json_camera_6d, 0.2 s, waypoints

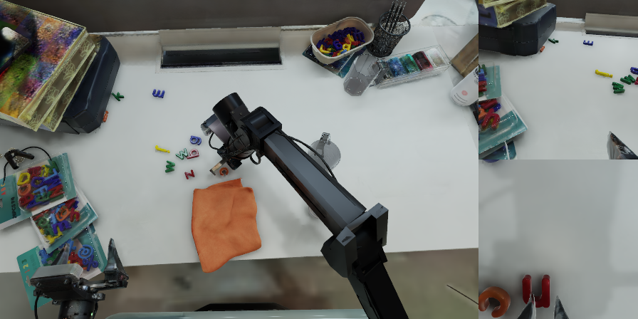R -14 -12 780, -19 17 97, 72 -64 26, 14. L -302 177 616, -9 -83 55, 99 -10 1, 88. Camera 755, 0 -37 -93
{"right": {"position": [-0.014, -0.012, 0.780], "rotation": [-0.665, -0.746, 0.002, 0.721, -0.642, 0.259], "gripper": 0.014}, "left": {"position": [-0.302, 0.177, 0.616], "rotation": [-0.044, -0.546, -0.836, 0.995, -0.100, 0.013], "gripper": 0.088}}

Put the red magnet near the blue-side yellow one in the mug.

{"right": {"position": [-0.016, -0.010, 0.792], "rotation": [-0.648, -0.761, 0.006, 0.738, -0.626, 0.253], "gripper": 0.014}, "left": {"position": [-0.302, 0.177, 0.615], "rotation": [-0.044, -0.546, -0.837, 0.995, -0.100, 0.013], "gripper": 0.088}}
